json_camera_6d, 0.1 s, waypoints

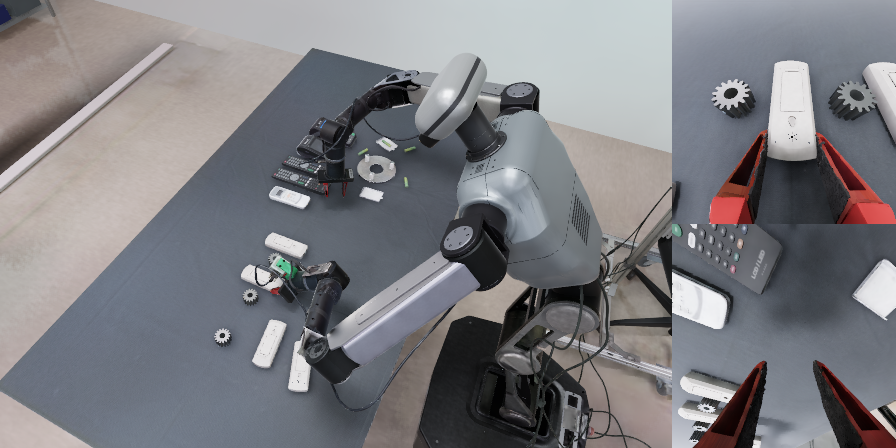R -2 -94 1497, 1 71 71, 100 -7 6, 44. L -165 176 1360, -70 16 70, 43 -68 59, 49. Camera 1167, 0 -64 -76
{"right": {"position": [-0.002, -0.094, 1.497], "rotation": [-0.089, -0.703, 0.706, 0.996, -0.068, 0.058], "gripper": 0.044}, "left": {"position": [-0.165, 0.176, 1.360], "rotation": [-0.572, -0.713, -0.406, 0.430, -0.682, 0.591], "gripper": 0.049}}

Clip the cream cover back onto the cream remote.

{"right": {"position": [-0.001, -0.095, 1.497], "rotation": [-0.094, -0.702, 0.706, 0.996, -0.071, 0.062], "gripper": 0.045}, "left": {"position": [-0.165, 0.176, 1.359], "rotation": [-0.571, -0.713, -0.408, 0.433, -0.683, 0.588], "gripper": 0.066}}
